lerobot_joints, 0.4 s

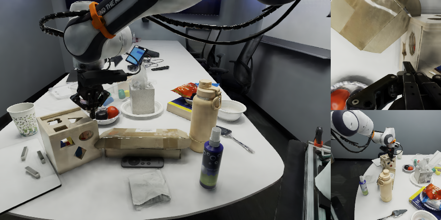R joints 28 48 -16 -77 15 129 21, 733 214 130, 8 3 -100, 22 97 5, 0. Camera 189 568 450, 50 -75 -44, -82 -57 3
{"j1.pos": 27.9, "j2.pos": 47.9, "j3.pos": -16.2, "j4.pos": -76.7, "j5.pos": 15.2, "j6.pos": 128.6, "j7.pos": 21.1, "grip.pos": 0}

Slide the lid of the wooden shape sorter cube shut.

{"j1.pos": 27.6, "j2.pos": 41.6, "j3.pos": -16.9, "j4.pos": -78.0, "j5.pos": 13.7, "j6.pos": 123.7, "j7.pos": 20.9, "grip.pos": 0}
